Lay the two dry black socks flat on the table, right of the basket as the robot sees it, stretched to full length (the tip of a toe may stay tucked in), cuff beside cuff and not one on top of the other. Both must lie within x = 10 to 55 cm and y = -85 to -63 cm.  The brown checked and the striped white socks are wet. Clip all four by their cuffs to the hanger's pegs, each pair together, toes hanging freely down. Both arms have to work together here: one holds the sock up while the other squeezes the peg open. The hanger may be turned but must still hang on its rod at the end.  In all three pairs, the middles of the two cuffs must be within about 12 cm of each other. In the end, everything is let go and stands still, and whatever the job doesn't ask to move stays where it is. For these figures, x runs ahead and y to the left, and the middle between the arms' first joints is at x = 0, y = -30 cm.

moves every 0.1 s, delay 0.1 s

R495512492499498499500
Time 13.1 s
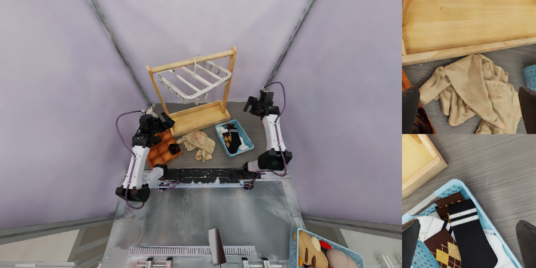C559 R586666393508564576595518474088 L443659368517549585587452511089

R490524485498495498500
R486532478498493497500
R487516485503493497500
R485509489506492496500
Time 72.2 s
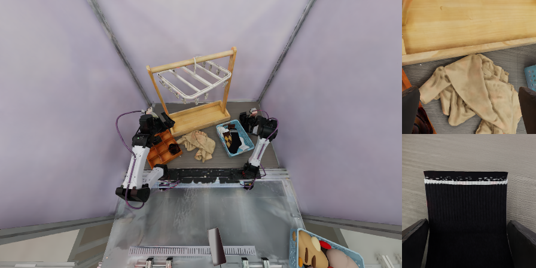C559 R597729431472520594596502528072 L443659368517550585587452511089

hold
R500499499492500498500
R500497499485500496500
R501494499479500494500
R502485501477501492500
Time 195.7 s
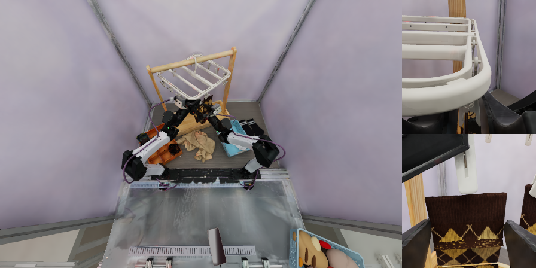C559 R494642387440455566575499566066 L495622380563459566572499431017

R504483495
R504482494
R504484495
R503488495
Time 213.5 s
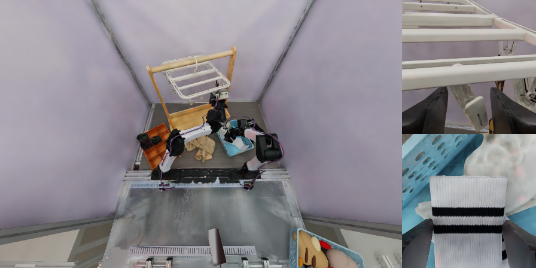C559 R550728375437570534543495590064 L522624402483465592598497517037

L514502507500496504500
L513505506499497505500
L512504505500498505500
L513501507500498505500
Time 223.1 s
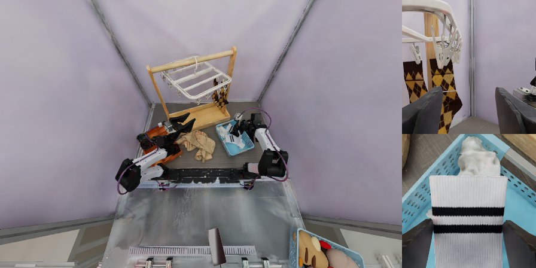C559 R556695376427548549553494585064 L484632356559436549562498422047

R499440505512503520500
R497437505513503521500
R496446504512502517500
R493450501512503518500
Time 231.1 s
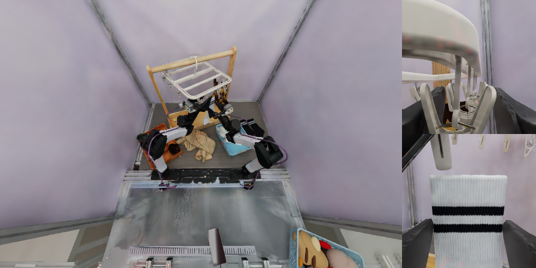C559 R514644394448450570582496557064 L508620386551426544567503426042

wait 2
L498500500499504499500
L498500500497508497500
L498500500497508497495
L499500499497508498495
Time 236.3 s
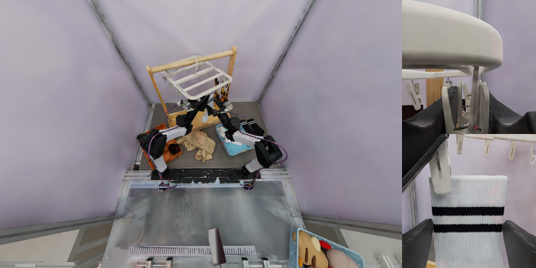C559 R512639395448448568581496558064 L507620386552425542562499422018

R501499498
R502499498
R502499498
R502499499
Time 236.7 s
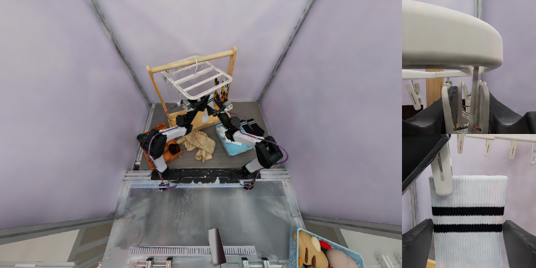C559 R512639395448449569581496558064 L507620386552425542562499422018

hold
R500502501
R500502501
hold
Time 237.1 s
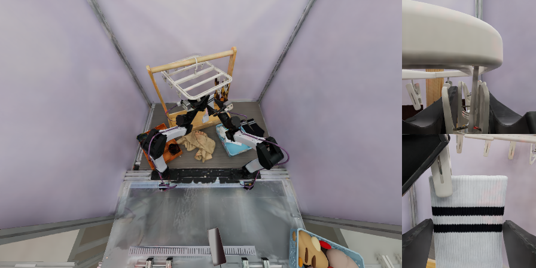C559 R513639395448450569582496558064 L507620386552425542562499422018

hold
hold
L500500500500500500514
L500500500500500500510
L499500500500499500507
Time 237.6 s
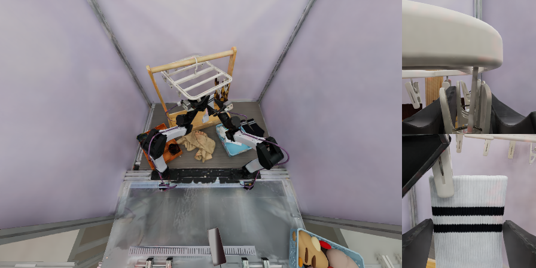C559 R513639395448450570582496558064 L508621386554427541560500420030

L495496501500497497500
L494495501500497497500
L494496501500497497500
L495496500500497498507
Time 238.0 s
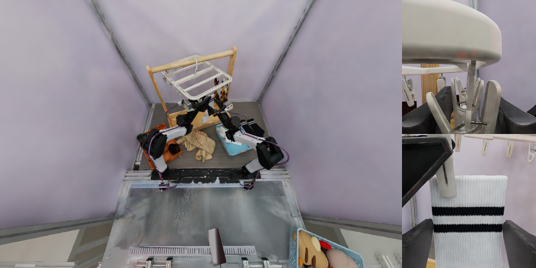C559 R513639395448450570582496558064 L508621386554427541560500420029

L495496500501497498507
L495496500502494499510
L493496502504490501505
L493496502504490501507
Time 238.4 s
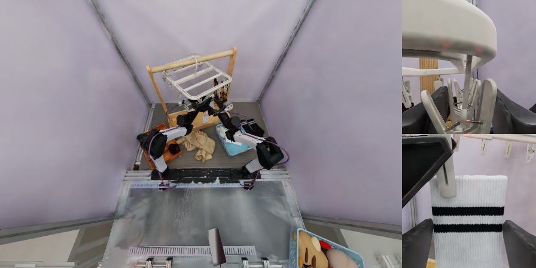C559 R513639395448450570582496558064 L509621386554427542561500421039

L493497502504490501505
L492497502502492500500
L492497502502494500500
L488504498500496501500
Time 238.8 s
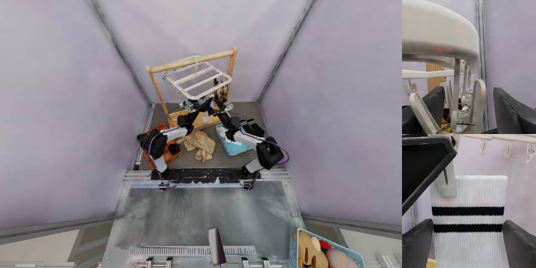C559 R513639395448450570582496558064 L510621386553427542565503424043

L484510494499496502500
L478515487498497503500
L474515483498498504500
L467507476500498502500
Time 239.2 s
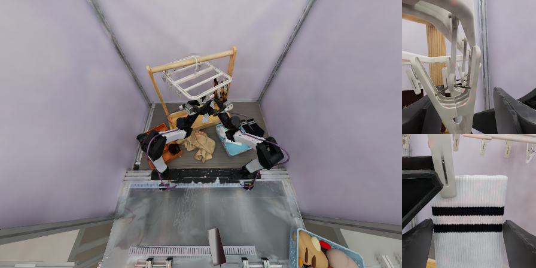C559 R513639395448450570582496557064 L507628383555431547566502425043

L460498472
L458491471504498499500
L457489470504499498500
L458491469504500498500
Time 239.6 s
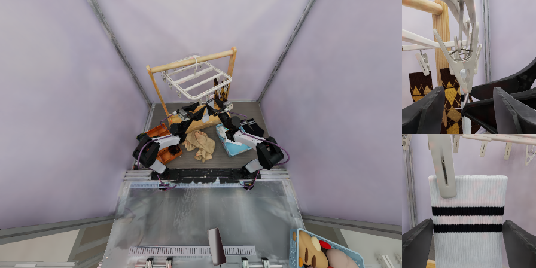C559 R513639395449450569582496557064 L496630375555433549568502427043

L461495470503501498500
L463498468501502499500
L466500467499504499500
L469503467498504500500
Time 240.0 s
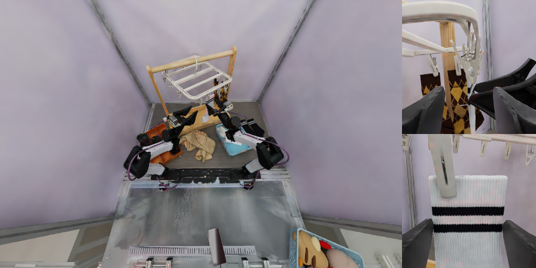C559 R513639395449450569582496557064 L485629365555431548568503427043

L478503478497504501500
L484507483496504502500
L488511489494504502500
L489515490493504503500
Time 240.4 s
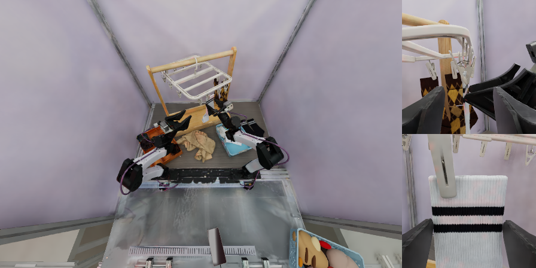C559 R513639395449450569582496557064 L478628357555431546566503425043

L489511489494503502500
L490508491495503501500
L493509494495502501500
L494510497495502502500
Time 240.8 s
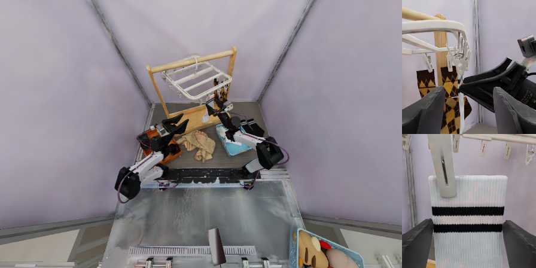C559 R513639395449450569582496557064 L475629352557432546564501423043

L494510498495502502500
L493509497496502502500
L493508496496502501500
L496507498497502501500
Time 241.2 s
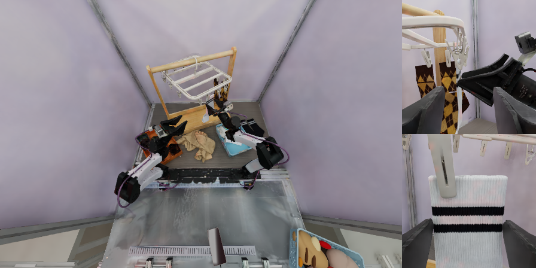C559 R513639395449450569582496557064 L473630350558434547563500422043

L498506500497501501500
L499506503497501501500
L499506503
L499505503
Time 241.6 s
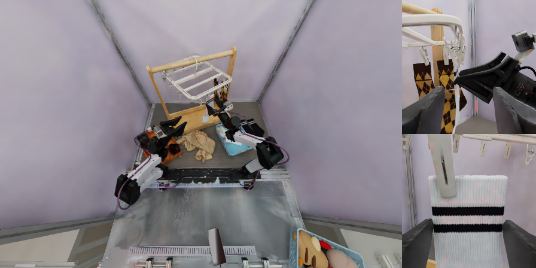C559 R513639395449450569582496557064 L472631350559435547562500422043

L498505503
L498504503
L499503502
hold
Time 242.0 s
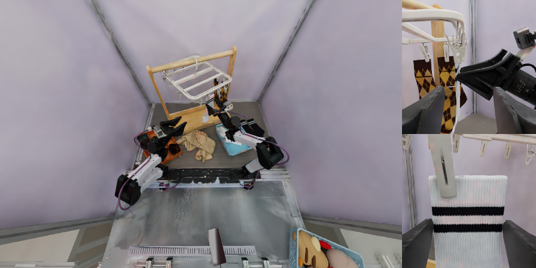C559 R513639395449450569582496557064 L472632350559436548562499422043

hold
hold
R500501500501500499514
R500501500501500499514
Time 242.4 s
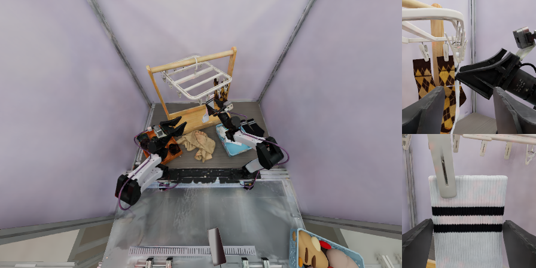C559 R513639395449450569582496557065 L472632350560436548562499421043

R500501500501500500512
hold
hold
hold
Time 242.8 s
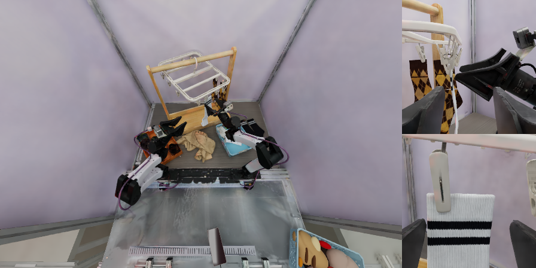C559 R513639395449449569582496557077 L472632350560436548562499421043

R501502498
R503503497
R511509487
R519513477
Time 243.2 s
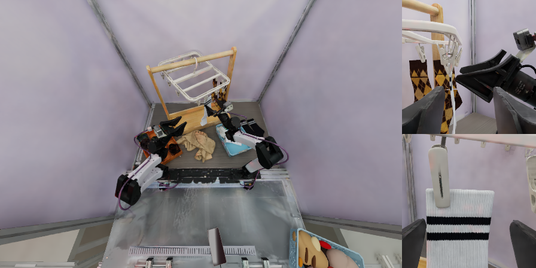C559 R513641394448450570582496558077 L472632350560436548562499421043

R519507477
R523499473502501503500
R525498473501503504500
R522502478500503504500
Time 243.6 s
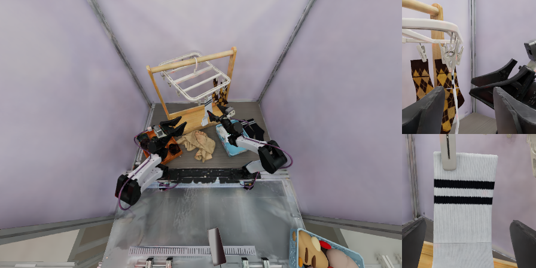C559 R518647386447453570581495558077 L472632350560436548562499421043

R521505483495506506500
R522509490490510508500
R524518492484514510500
R524522492480516511500
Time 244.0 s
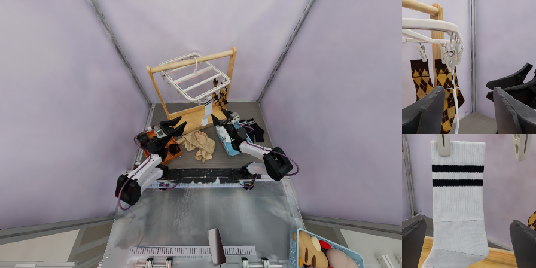C559 R524649381453453574584500554077 L472632350560436548562499421043

R524527495477518511505
R526533498475520510505
R526537499473520510506
R527539499473521509500
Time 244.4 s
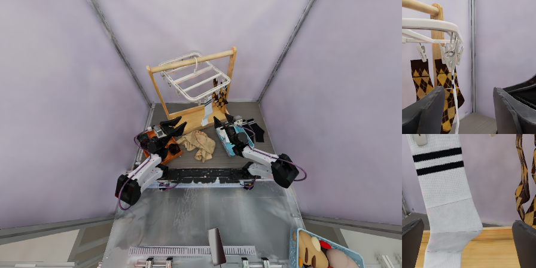C559 R530654377471463588591519538082 L472632350560436548562499421043

R526540499473521509500
R526540498473521509500
R525538498473520509500
R524534498474520510500
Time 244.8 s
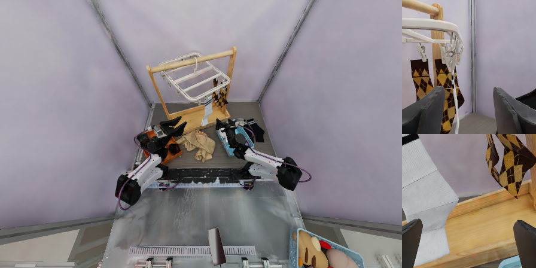C559 R536665376490484598593533515084 L472632350560436548562499421043

R522527498476521511500
R521525497477521511500
R520527496477520510500
R520530496476520509500
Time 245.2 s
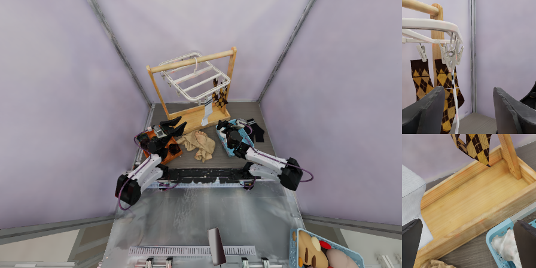C559 R540671375505502600590543494084 L472632350560436548562499421043

R519531496476520509500
R519531496476520509500
R522531495476521508500
R524530495477522508500
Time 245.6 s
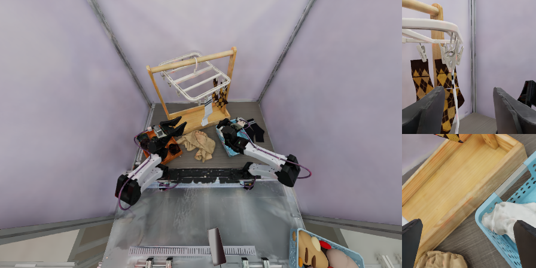C559 R542680375520528594582549468084 L472632350560436548562499421043

R525529494477522508500
R523528493477521508500
R522527491477520508500
R520525490477520509500
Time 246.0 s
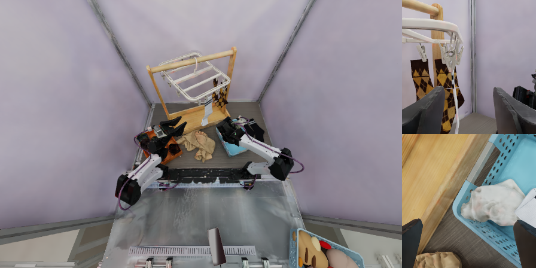C559 R546688376534549581569546444084 L472632350560436548562499421043

R520524490477520509500
R519523490477520509500
R518523489476519509500
R517522488476518508500
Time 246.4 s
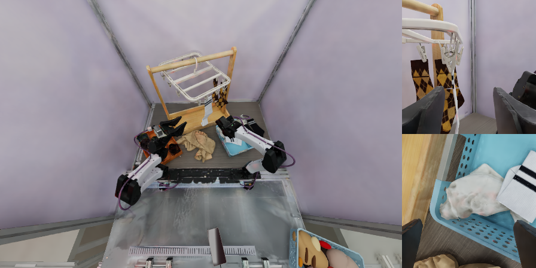C559 R549696376541567562552538424084 L472632350560436548562499421043

R516521488476518508500
R515519487476518508500
R515521487477518508500
R514522486477518508500
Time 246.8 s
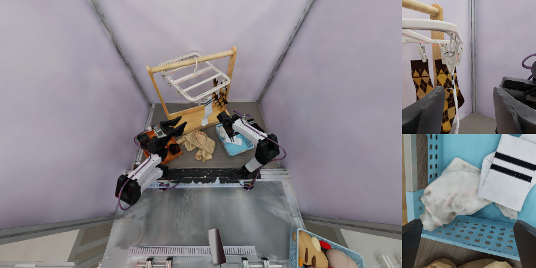C559 R552703376541582539535525410084 L472632350560436548562499421043

R513526486478516507500
R512526486480514506500
R509521486484511505500
R508516488487509504500
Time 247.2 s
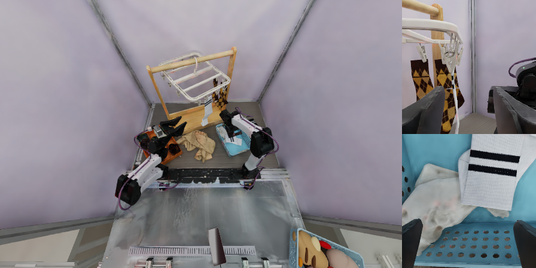C559 R554713375538591518521511403084 L472632350560436548562499421043

R507512488490508502500
R507511489491507501500
R507510490492506500500
R508509490492505499500
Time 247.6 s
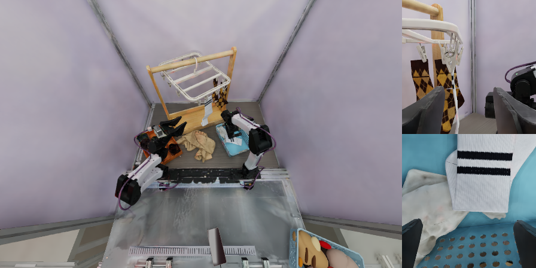C559 R554716375535593512516506401084 L472632350560436548562499421043

R508508491493505499500
R508508491493505499500
R508508491494505499500
R508507491494504498500
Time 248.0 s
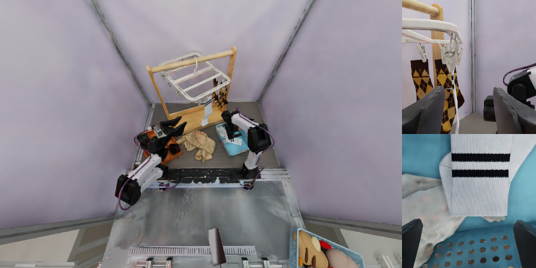C559 R554719375534594507513503401084 L472632350560436548562499421043

R508504491495503498500
R508503490495503497500
R509501489495503497500
R509501489495503497500
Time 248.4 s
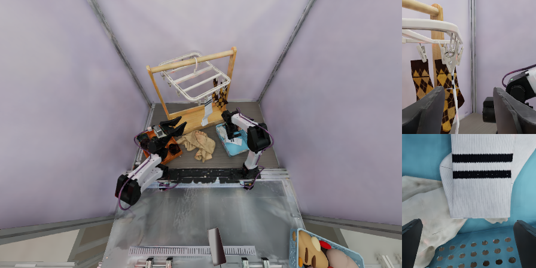C559 R554720375533594507512503401084 L472632350560436548562499421043

R509501489495503497500
R509501489495502497500
R508501489495502497500
R507501489495501497500
R506500491496501497500
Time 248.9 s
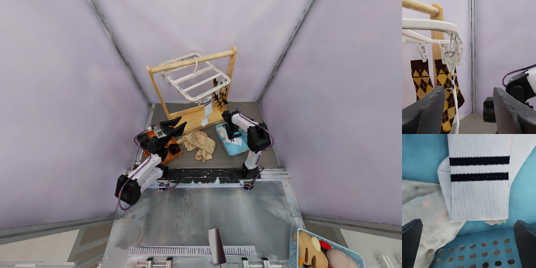C559 R555721374534594504510501401084 L472632350560436548562499421043

R504500494497500498500
R503500497
hold
hold
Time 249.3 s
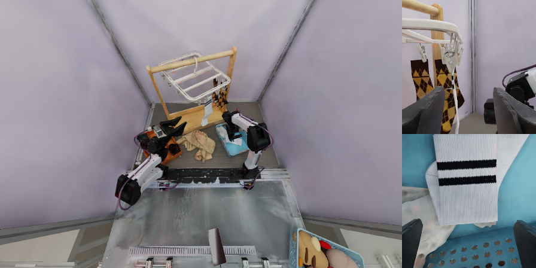C559 R556721372535594501510497401084 L472632350560436548562499421043

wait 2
R505507502503499501500
R509514502504499503500
R510517503506499504500
R504507510508498505500
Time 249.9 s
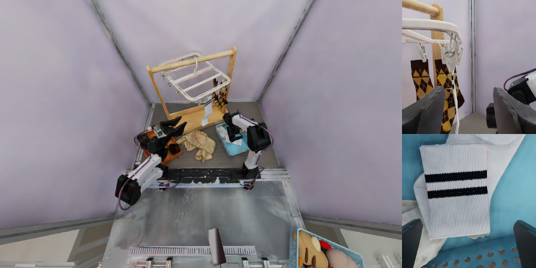C559 R559725369536593497508494401084 L472632350560436548562499421043

R498500516511497507500
R496498517511496507500
R497500514510497507500
R497501512509497507500
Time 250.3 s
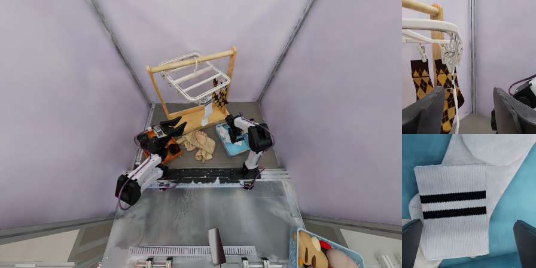C559 R563729369535594501509497400084 L472632350560436548562499421043

R495500513509497507500
R494499513509497507500
R494498513509497507500
R493496513508497507500
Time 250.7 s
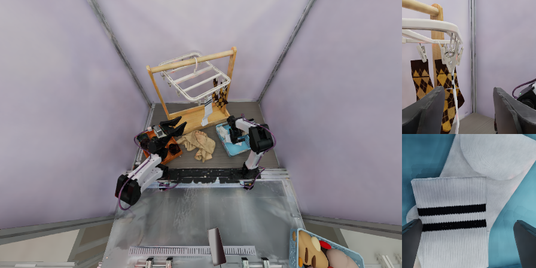C559 R564732369533594503510499400084 L472632350560436548562499421043

R493494512508498506500
R492493512507498506500
R491493511506498505500
R491492510506498505500
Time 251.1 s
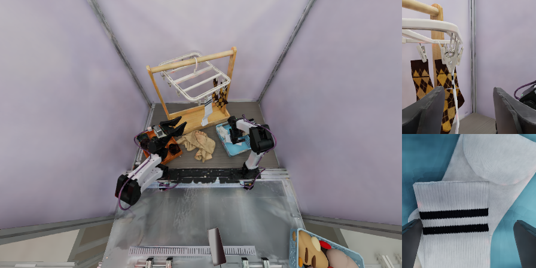C559 R564732370532595504510501401084 L472632350560436548562499421043

R491492510506498505500
R492493509505498504500
R495495506504499503500
R497498503
